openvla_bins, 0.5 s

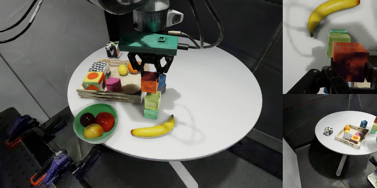R 30 -55 508, 3 72 69, -97 -14 19, 48. Camera 498, -4 -72 -69

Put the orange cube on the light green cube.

131 130 126 128 128 128 22
